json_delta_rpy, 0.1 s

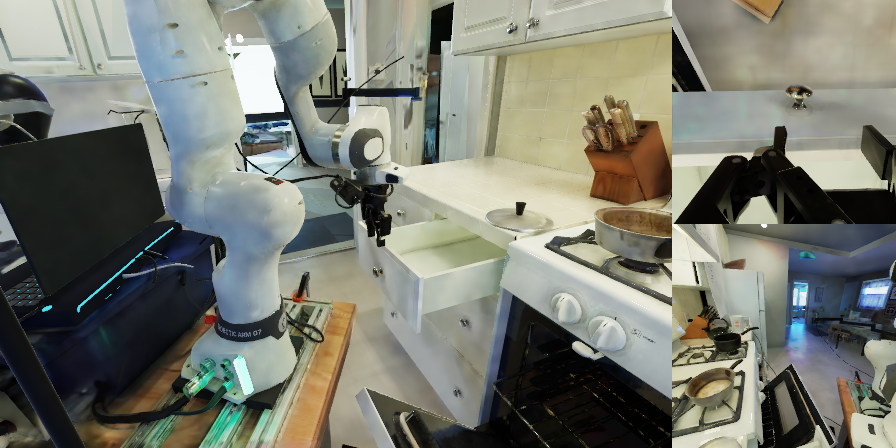R 177 370 -32, 1 6 -100, -54 84 4, 55. Camera 294 -442 350, -25 89 -38, 97 25 -6

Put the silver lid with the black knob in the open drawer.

{"arm": {"position": {"x": 17.9, "y": 4.4, "z": 9.9}, "rotation": {"roll": -0.2, "pitch": -0.1, "yaw": 0.1}}}
